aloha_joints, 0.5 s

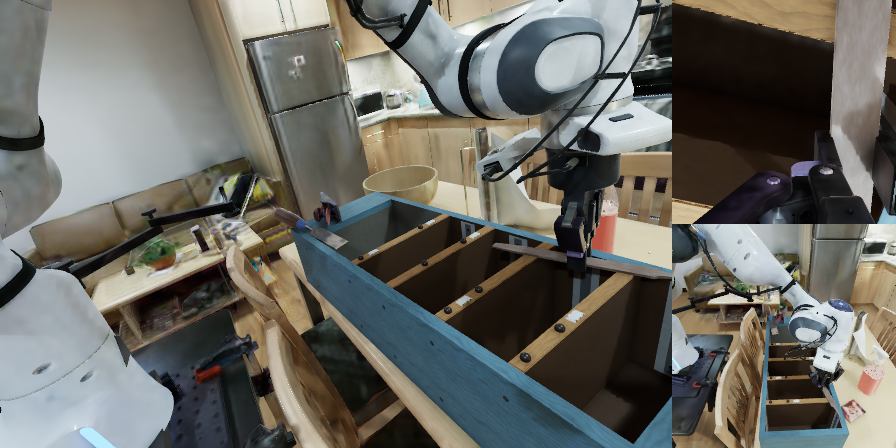R joints -22 38 0 -99 -4 137 59, 624 -252 178, 1 -1 -100, 98 18 1, 22. Camera 164 -440 483, 42 82 -39, 81 -53 -24
[-0.388, 0.663, 0.005, -1.724, -0.064, 2.397, 1.028, 0.24]

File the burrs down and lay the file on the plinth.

[-0.394, 0.653, 0.012, -1.754, -0.056, 2.400, 1.035, 0.00]
